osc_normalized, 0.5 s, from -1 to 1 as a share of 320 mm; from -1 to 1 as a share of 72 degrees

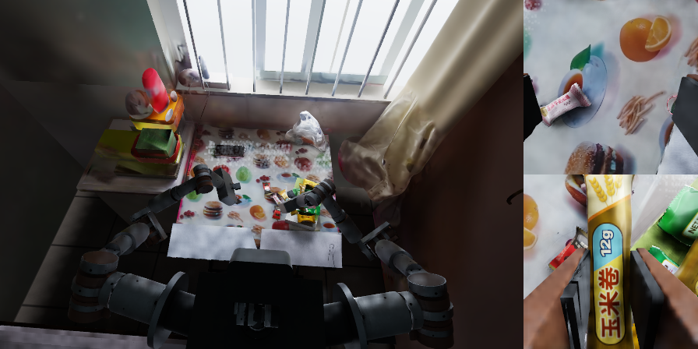R 472 -113 114, 38 22 -90, 50 -87 0, 19. L 489 139 134, 14 -39 -91, -94 -34 0, 72. Camera -93 -3 1249, 53 2 -85, 6 -100 1

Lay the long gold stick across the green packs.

[0.135, -0.294, -0.013, 0.003, 0.002, -0.416, 0.54, 0.000, 0.000, 0.000, 0.000, 0.000, 0.000, -1.00]
